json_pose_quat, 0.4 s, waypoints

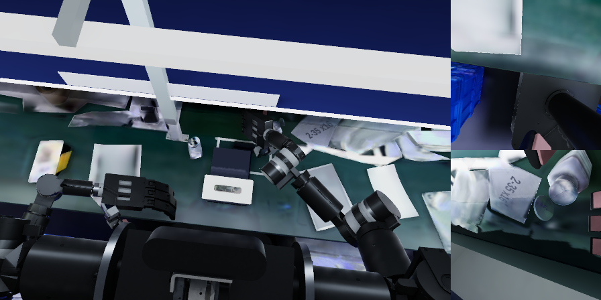R 597 -179 128, -5 -11 -99, 99 13 -6, 89, tips -31 88 164, 7 180 202, 2 208 181, 3 226 151. L 187 295 162, -79 -47 -39, -60 48 64, 117, tips -33 -93 162, 55 -217 211, 50 -243 185, 42 -260 153. Camera 22 -24 1405, 34 2 -94, 11 -99 2
{"right": {"position": [0.597, -0.179, 0.128], "rotation": [0.019, 0.656, 0.752, -0.059], "gripper": 0.089, "thumb": [-0.031, 0.088, 0.164], "index": [0.007, 0.180, 0.202], "middle": [0.002, 0.208, 0.181], "ring": [0.003, 0.226, 0.151]}, "left": {"position": [0.187, 0.295, 0.162], "rotation": [0.548, 0.505, -0.663, -0.064], "gripper": 0.117, "thumb": [-0.033, -0.093, 0.162], "index": [0.055, -0.217, 0.211], "middle": [0.050, -0.243, 0.185], "ring": [0.042, -0.260, 0.153]}}

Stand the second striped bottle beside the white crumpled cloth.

{"right": {"position": [0.626, -0.184, 0.110], "rotation": [0.017, 0.655, 0.753, -0.056], "gripper": 0.073, "thumb": [-0.029, 0.089, 0.163], "index": [-0.012, 0.165, 0.190], "middle": [-0.016, 0.191, 0.167], "ring": [-0.015, 0.209, 0.138]}, "left": {"thumb": [-0.032, -0.093, 0.162], "index": [0.056, -0.217, 0.211]}}
